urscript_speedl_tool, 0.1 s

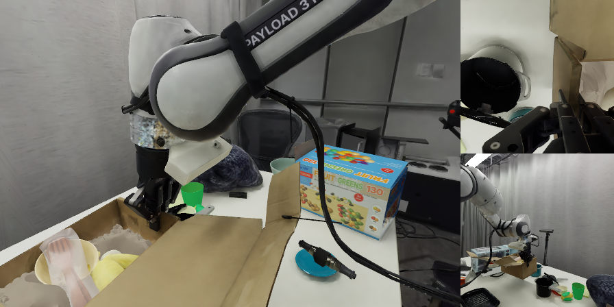R -142 273 395, -15 99 7, -44 0 -90, 9. Camera 452, 0 32 95, 100 1 0

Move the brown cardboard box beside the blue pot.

speedl(in_tool([0.032, 0.002, 0.153, 0.02, 0.02, 0.00]), a=5)
rq_move(254)
